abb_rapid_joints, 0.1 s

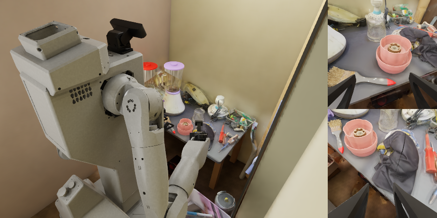R joints 23 -28 2 120 -7 -39 27, 444 -206 95, 64 45 -62, 58 -81 2, 42. L joints -23 6 -18 -115 -3 23 6, 460 28 87, 84 -38 -37, -41 -91 2, 89. Camera -423 -666 964, 63 53 -56, 64 -77 0
T_ROB_R: MoveAbsJ [23.3,-28.0,2.0,120.5,-7.3,-38.5,26.6], vmax, fine, tool0;
T_ROB_R: g_MoveTo 41.8;
T_ROB_L: MoveAbsJ [-23.0,5.6,-17.8,-114.9,-3.2,23.5,6.0], vmax, fine, tool0;
T_ROB_L: g_MoveTo 89.3;

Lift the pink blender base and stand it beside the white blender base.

T_ROB_R: MoveAbsJ [22.0,-29.9,3.2,119.7,-7.4,-39.3,28.5], vmax, fine, tool0;
T_ROB_R: g_MoveTo 42.4;
T_ROB_L: MoveAbsJ [-18.1,7.0,-19.7,-110.7,-3.5,22.9,9.5], vmax, fine, tool0;
T_ROB_L: g_MoveTo 89.1;
